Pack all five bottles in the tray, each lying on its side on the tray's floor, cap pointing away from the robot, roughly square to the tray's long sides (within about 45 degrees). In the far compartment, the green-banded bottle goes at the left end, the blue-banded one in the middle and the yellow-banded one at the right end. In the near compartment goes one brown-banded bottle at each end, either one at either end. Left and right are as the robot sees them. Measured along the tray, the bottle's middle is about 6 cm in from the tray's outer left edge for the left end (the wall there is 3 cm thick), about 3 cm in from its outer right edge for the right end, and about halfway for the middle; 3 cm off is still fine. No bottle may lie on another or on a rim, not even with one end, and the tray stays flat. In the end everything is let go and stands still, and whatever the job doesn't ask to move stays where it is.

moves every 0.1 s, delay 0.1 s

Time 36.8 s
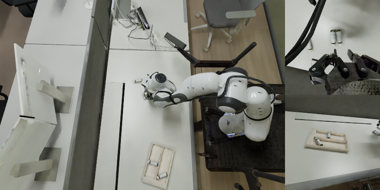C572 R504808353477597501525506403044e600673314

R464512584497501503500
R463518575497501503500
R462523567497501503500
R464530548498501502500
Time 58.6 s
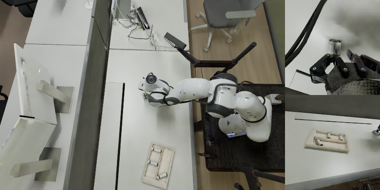C572 R511822350501600499546499411040e592681309

R494518505
R493518506
R492517506
R491516505
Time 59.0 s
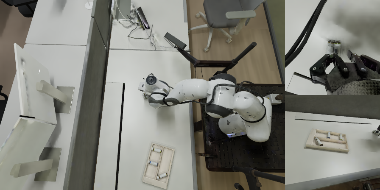C572 R512824350502600499546498411040e591682309

R491516504
R491516503
R491516501
R491516501
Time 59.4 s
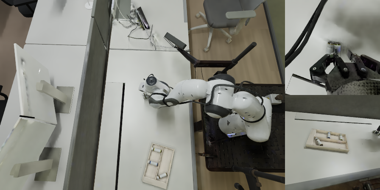C572 R513826350502600499546499411040e591683309

R491517500
R494515500
R496514499
R497514500
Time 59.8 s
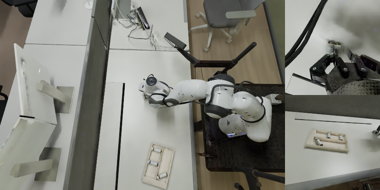C572 R512826350501600500546499411040e590684309

R497514500
R497514500
R497514500
R497514500
R497514499
R498511499
R495504501
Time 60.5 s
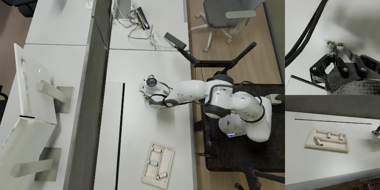C572 R513830349501600500546500411040e590685309

R493496502
R493493502
R495494502
R499496501
